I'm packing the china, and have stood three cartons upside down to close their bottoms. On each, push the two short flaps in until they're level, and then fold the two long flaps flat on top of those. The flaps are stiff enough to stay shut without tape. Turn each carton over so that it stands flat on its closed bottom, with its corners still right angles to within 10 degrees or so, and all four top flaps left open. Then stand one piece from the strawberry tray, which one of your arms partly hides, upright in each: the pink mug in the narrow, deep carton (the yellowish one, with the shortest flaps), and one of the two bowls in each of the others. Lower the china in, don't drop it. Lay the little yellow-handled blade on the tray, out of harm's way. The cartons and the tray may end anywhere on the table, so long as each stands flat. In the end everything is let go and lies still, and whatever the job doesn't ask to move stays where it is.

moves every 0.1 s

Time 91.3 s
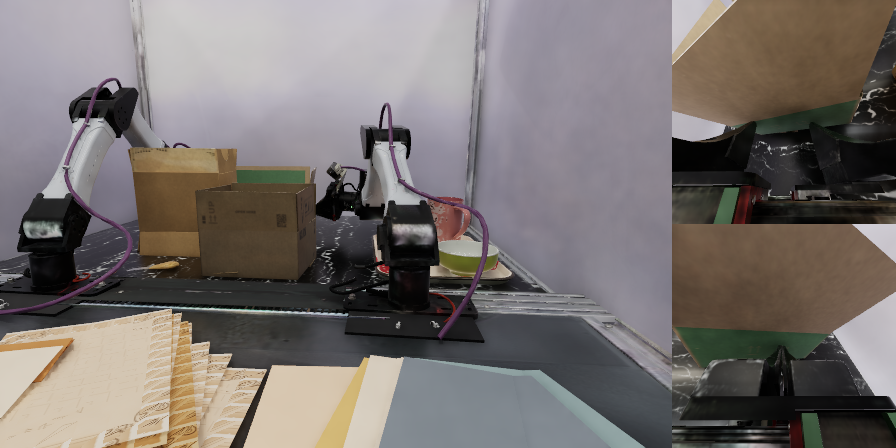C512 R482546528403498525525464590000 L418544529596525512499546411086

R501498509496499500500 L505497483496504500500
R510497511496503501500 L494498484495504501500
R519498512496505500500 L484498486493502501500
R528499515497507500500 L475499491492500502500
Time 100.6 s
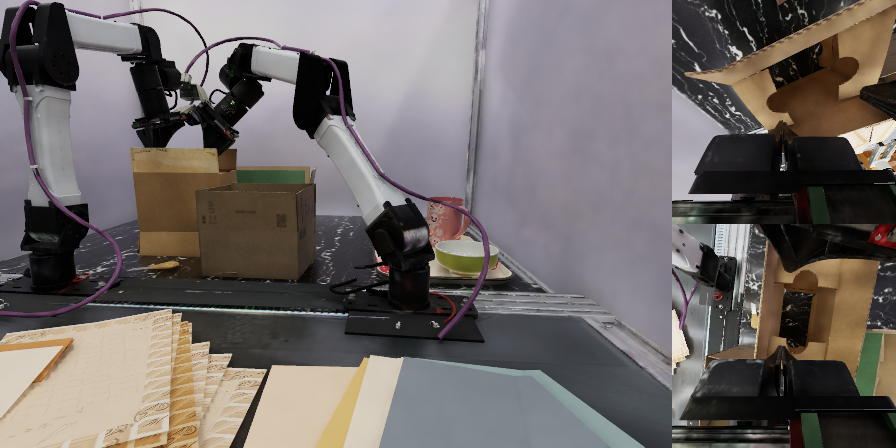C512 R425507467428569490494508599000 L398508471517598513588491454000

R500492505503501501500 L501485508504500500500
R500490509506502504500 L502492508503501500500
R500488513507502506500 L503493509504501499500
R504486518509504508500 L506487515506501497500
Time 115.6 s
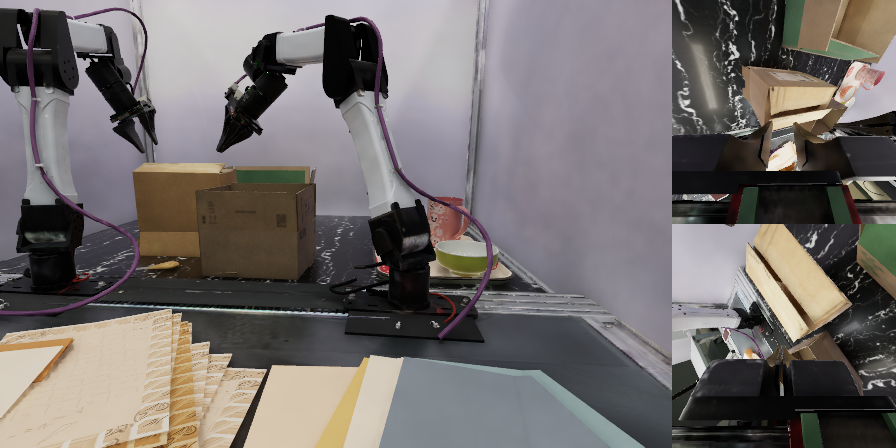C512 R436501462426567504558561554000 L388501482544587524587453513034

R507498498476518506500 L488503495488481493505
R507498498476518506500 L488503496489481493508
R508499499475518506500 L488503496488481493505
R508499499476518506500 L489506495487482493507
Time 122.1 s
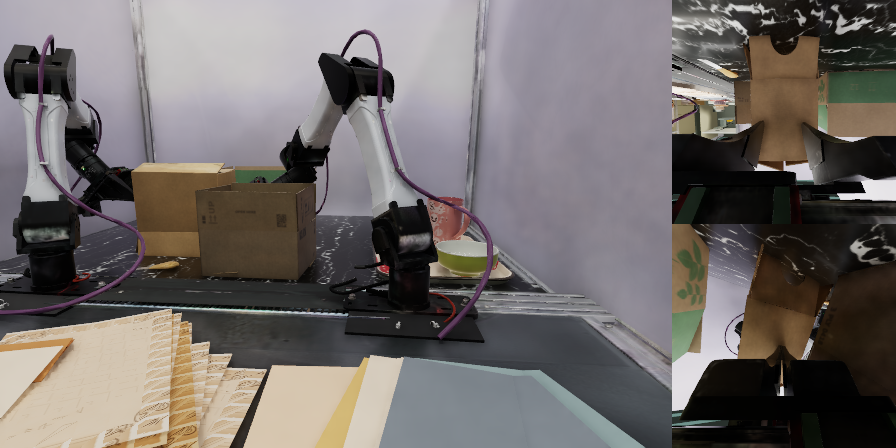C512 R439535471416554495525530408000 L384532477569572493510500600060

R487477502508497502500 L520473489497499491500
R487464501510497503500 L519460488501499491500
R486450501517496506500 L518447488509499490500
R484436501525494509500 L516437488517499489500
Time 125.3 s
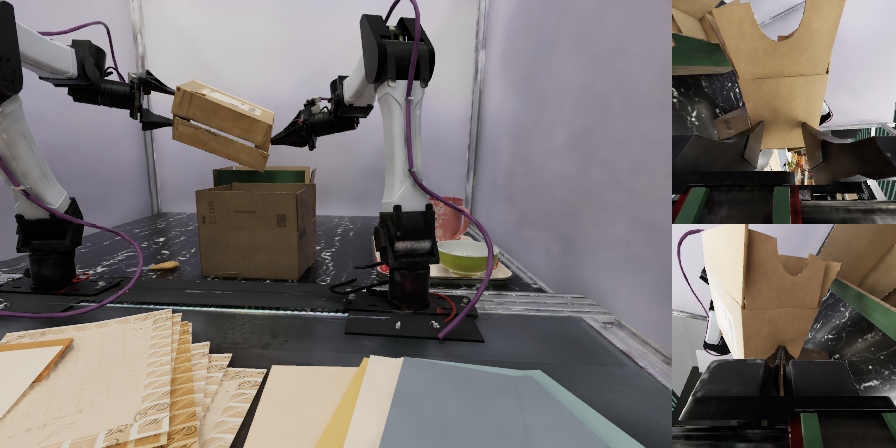C512 R463496481403516517522583550000 L415479469591513540526408471060

R505467495543490504500 L516509503531514511500
R504469491542489504500 L515508505532513512500
R504469489542489504500 L514505507533513512500
R503469486541489503500 L513503507533512511500
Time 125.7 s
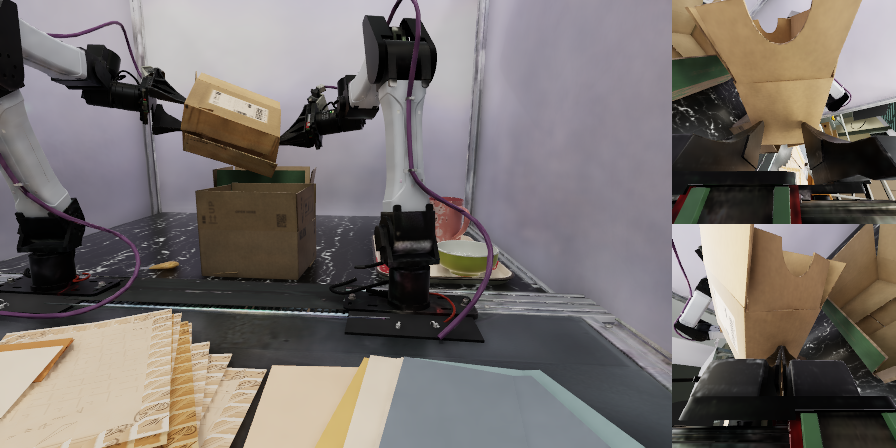C512 R466496484402512518521566572000 L419482469595513530528420447060

R503468486541489503500 L513504506532513511500
R503469486541490502500 L512505506532513510500
R503471485541489502500 L512505507532514510500
R502475484541490501500 L511505507532514509500
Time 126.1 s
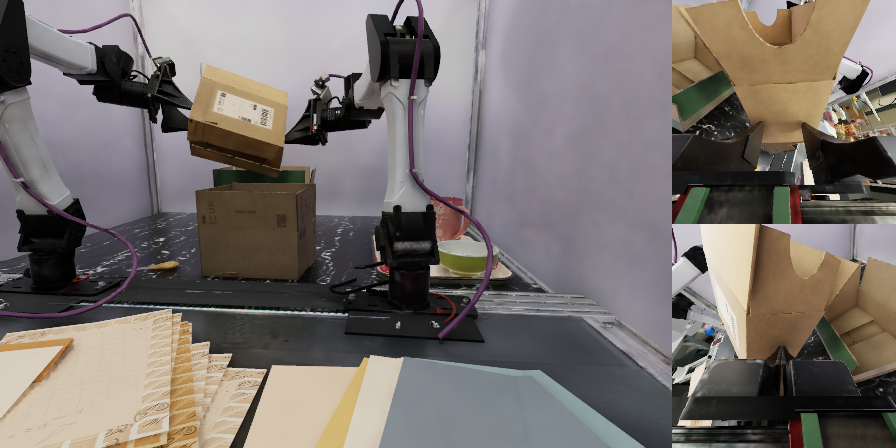C512 R470494485402508517519544588000 L422483471597515521525437426060

R501476484540490500500 L512505507532514509500
R501478484540490500500 L511505508532514508500
R501479484540490500500 L512506508532515507500
R501483485540491499500 L512507510533515506500
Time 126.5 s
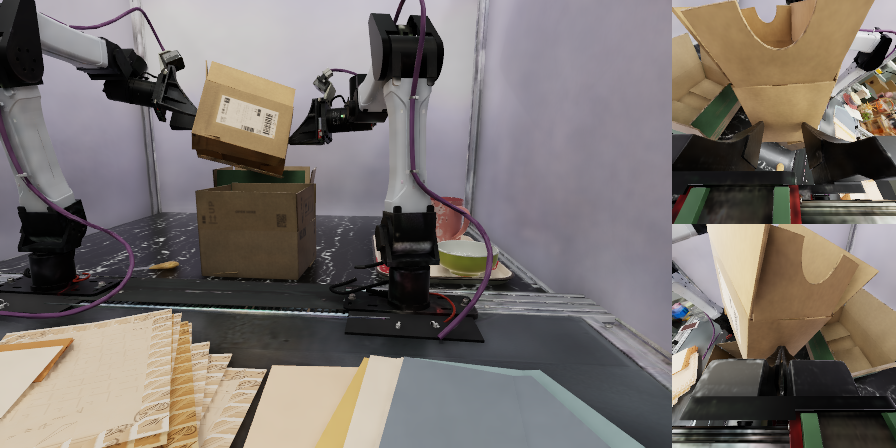C512 R473495484402506516517518597000 L425484473597519513519459411060

R501485486539492499500 L511509511533515505500
R498482487532493499500 L509507508526512503500
R497483486526493500500 L508505506520510501500
R496483486521494500500 L508504505516508500500
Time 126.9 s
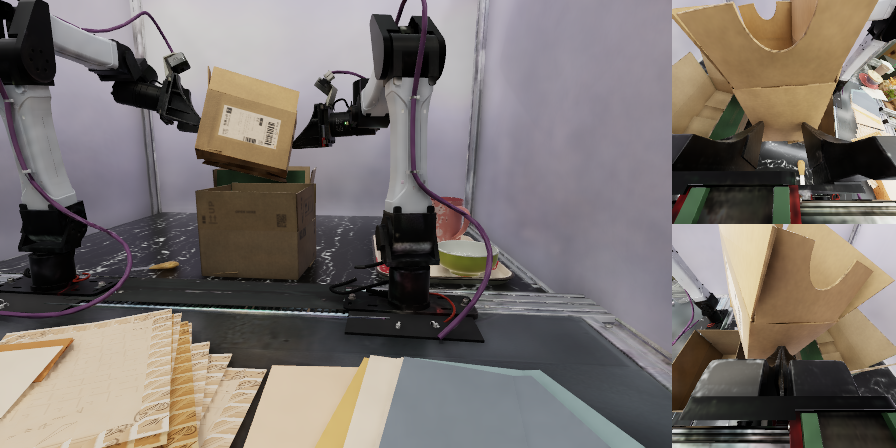C512 R474497484401505516516498599000 L426488475597521507512477404060

R496486485518494500500 L509502505513507500500
R497486486516494500500 L509502506512506499500
R496486487515495501500 L509501506511506499500
R496486487514495501500 L508501507510506499500
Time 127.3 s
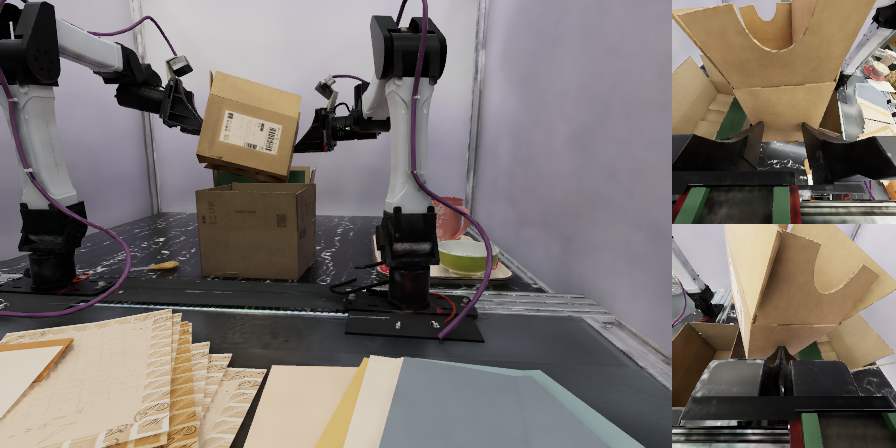C512 R475500484402506517516492598000 L427490477597522505509482402060

R496485487513495501500 L508501506509506499500
R496481488512495501500 L508499505508505499500
R495479488511494501500 L507497501508504498500
R494478488511494501500 L507495500507503498500
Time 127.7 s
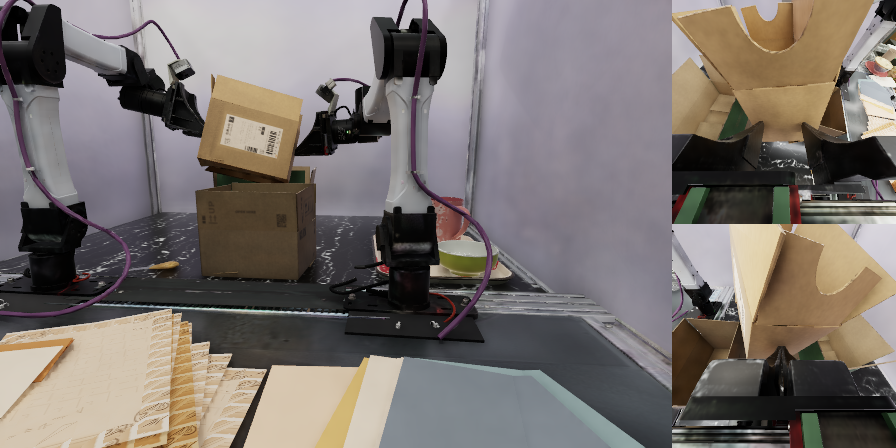C512 R476501483402506517516490598000 L427491478597523503507484402060

R494478488511494501500 L507494500507503498500
R494478488510495501500 L507494500507503498500
R494478488509495501500 L506495500506503498500
R493480488508495501500 L505495499505503498500
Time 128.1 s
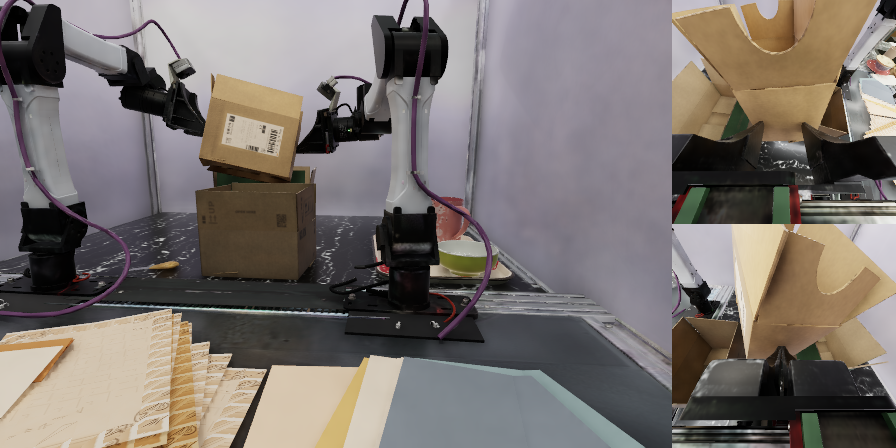C512 R477499483402505517517486598000 L427491478597522503506486401060

R491484489507495501500 L504496499504502498500
R490489490505494501500 L504496499504502499500
R490491491504494501500 L504496499503502499500
R490492491503494501500 L504496498503502499500
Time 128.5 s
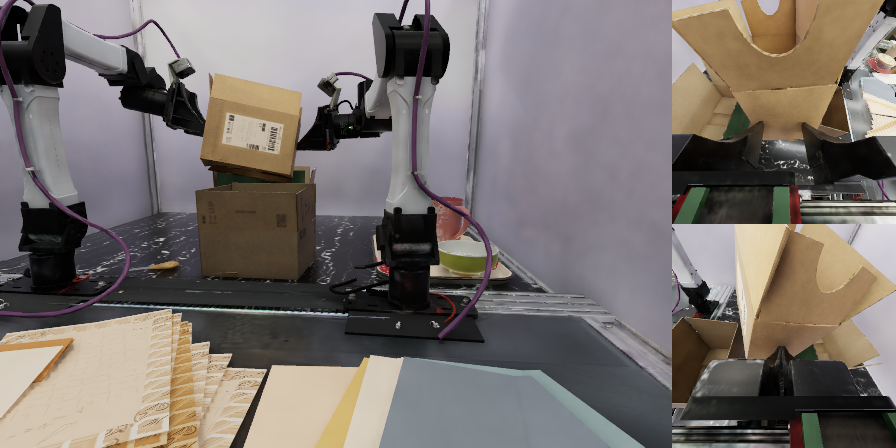C512 R477498483402505518517484597000 L427491478597522503506487401060

R490492491503494501500 L504496498503502499500
R490492490503494501500 L504496498503502499500
R490492491503494501500 L504496498503502499500
R490492490503494501500 L504496498502502499500
R490492491503494501500 L504496498502502499500
R490492490503494501500 L504496498502502499500
R490492490503494501500 L504496498502502499500
R490492490503494501500 L504496498
R491496489509494499500 L506502503508504499500
R492499487514494498500 L509509507515507499500
R493505485516495497500 L511518510517508499500
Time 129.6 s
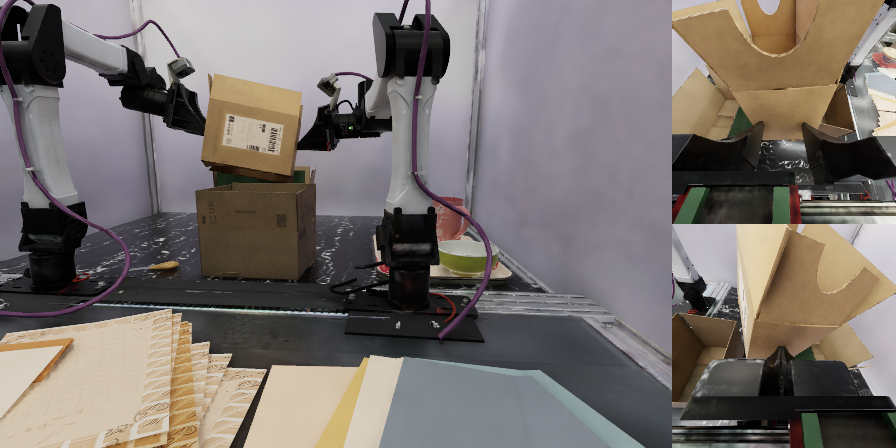C512 R477498483402505518516477596000 L428491479598522503504494400060

R493511483515495497500 L513528512516508498500
R493518483512496497500 L514538511513508498500
R492522484511496497500 L515544510511508498500
R492526485510497498500 L516546507509508498500
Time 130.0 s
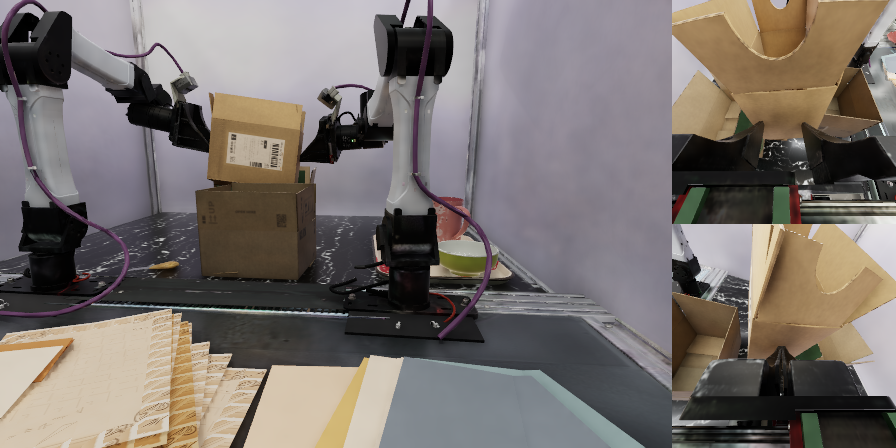C512 R479505480402507519516469594000 L429500482597522501501504400060

R492528487510497498500 L517548504508508498500
R491519490509497498500 L516536500506507498500
R493519493509498498500 L518536497504507499500
R494524496508499498500 L519536494503508498500
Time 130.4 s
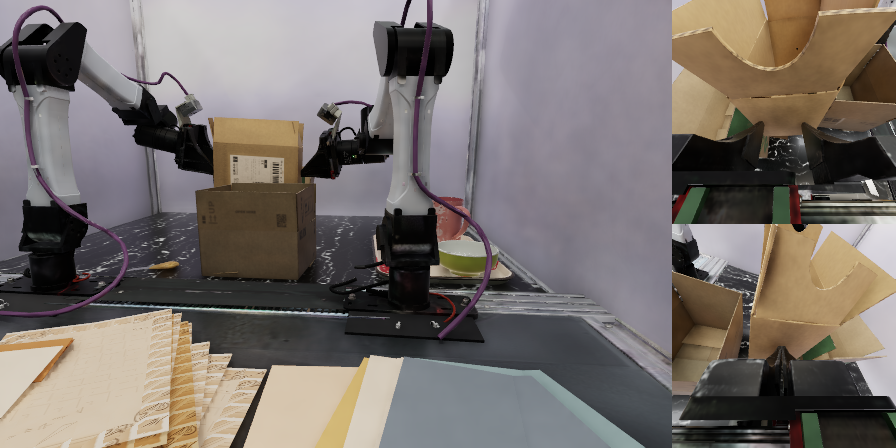C512 R480514476402509519515465593000 L430514486597524501498511401060

R494524496506499498500 L519532490500508498500
R495527498504499498500 L519533487498508497500
R495528500503500497500 L518530485497508497500
R496535500501500497500 L519529483496508496500
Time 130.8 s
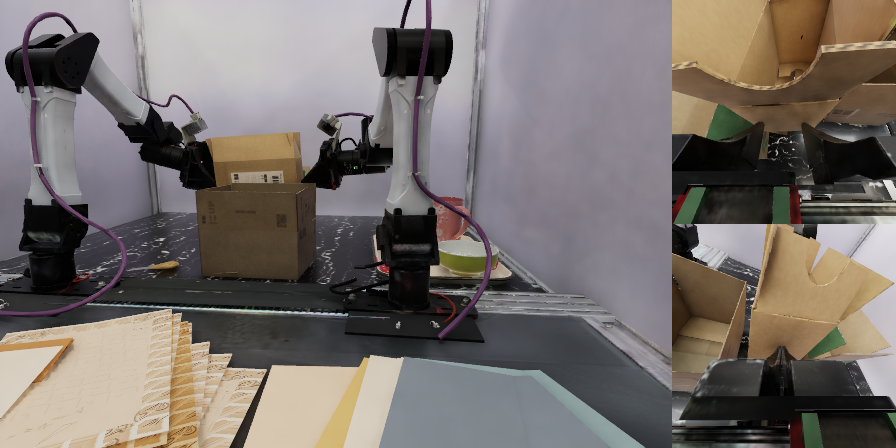C512 R480520474402509519514462591000 L431525487596526500496513401060

R497538500 L519529482495508496500
R497536501 L518525482495508495500
R497532502500501498500 L518519482495508494500
R497528502 L517514483496508494500
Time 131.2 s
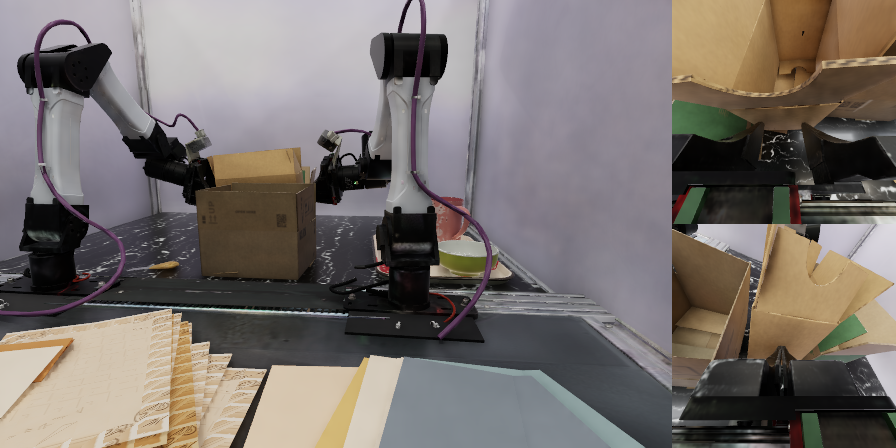C512 R480529473402511519513463592000 L432535487596528499495512401060

R496525503 L516512482496508493500
R496525504 L516511482495507494500
R496524504 L515510480495507494500
R496523503 L515509480495507494500
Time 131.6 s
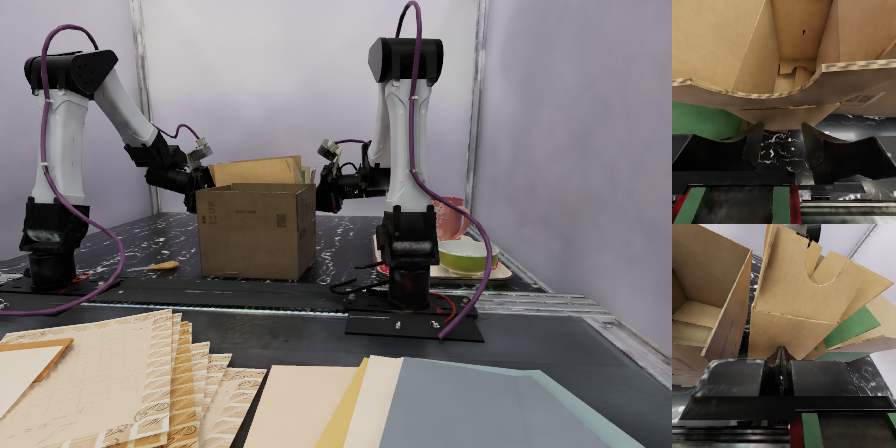C512 R480534473402511519513463592000 L432540487596528499495513401060

R496522503 L515508480494507493500
R496523502499501498500 L515509479493507493500
R496524502498501498500 L515509478492507494500
R496520502498501498500 L514504478492507494500
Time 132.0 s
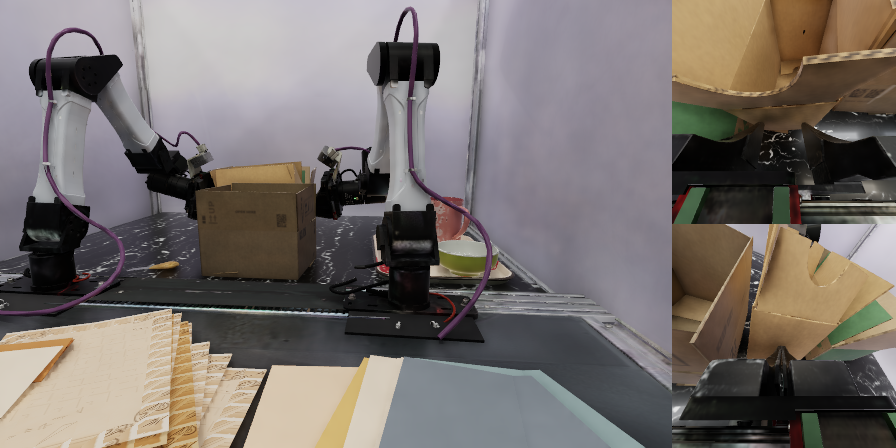C512 R481537473402511519513462592000 L432543487596528499495515401060

R496517502 L514502477491507494500
R503519504496504497500 L506508476490505498500
R509522506495506496500 L499513476489504501500
R511524506495507496500 L497516475488503502500
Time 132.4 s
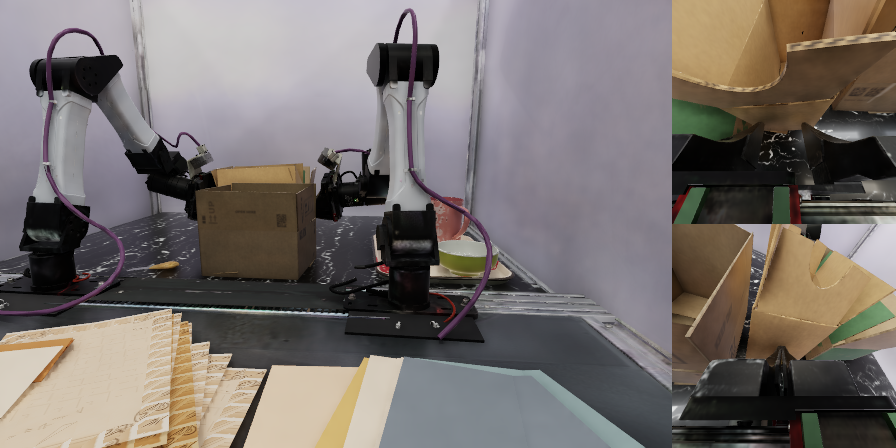C512 R481538473402511519513462591000 L432544486596528498494514401060

R521514508495508496500 L488505482489502501500
R531503509496508497500 L478491493491500499500
R529501508496508498500 L479489497493499498500
R522498509497507498500 L482491500494498498500
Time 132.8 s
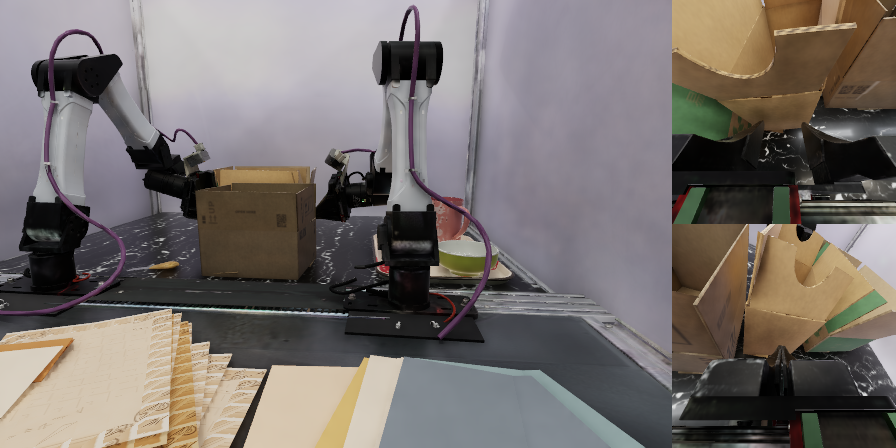C512 R486538473403512522516462591000 L430542485596528495491513401060

R511501507498504498500 L488499494493498499500
R506506506496504498500 L492502493492498499500
R507505508497504498500 L493501496493498499500
R507504509498504498500 L493501497494498499500
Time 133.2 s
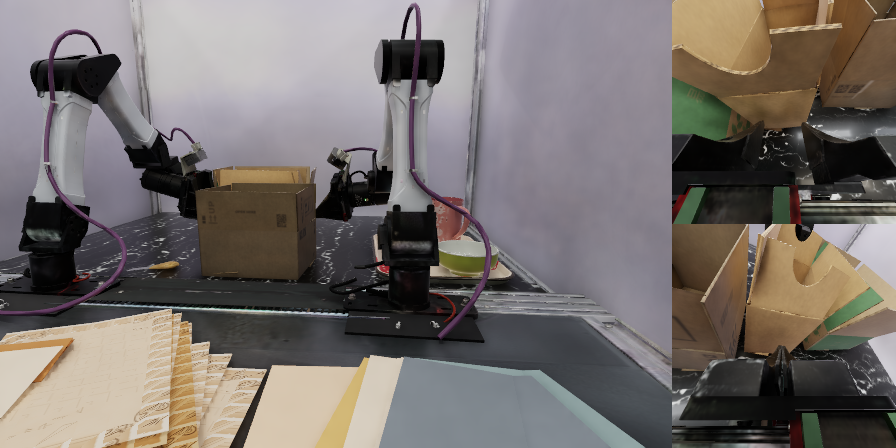C512 R487538473403513522516463592000 L429542484596528494491511401060

R506503509498504498500 L493501498495498500500
R505503508499504499500 L494500500497498500500
R505504506499503499500 L497499501
R504504504499503499500
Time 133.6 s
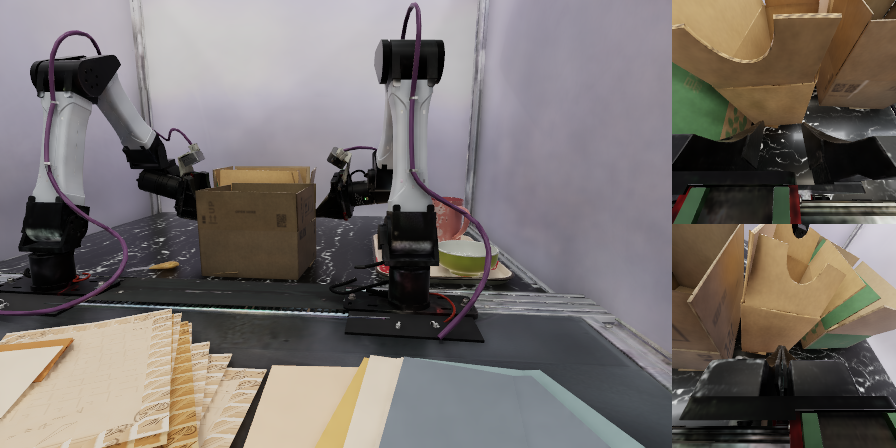C512 R487538474404514523517463592000 L427543483596528494492506401060

R503503503
R501503501
R500502500
hold
